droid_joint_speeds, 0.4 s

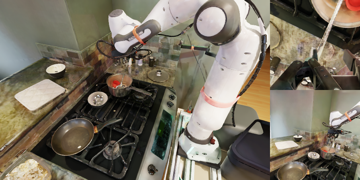R joints -10 -1 -12 -120 -23 131 53, 537 -270 241, 9 -34 -94, 88 46 -8, 52. Camera 156 477 699, 28 -70 -66, -93 -37 0

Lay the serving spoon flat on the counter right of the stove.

[-0.02, 0.22, 0.05, -0.05, -0.66, 0.10, 1.31, 0.48]
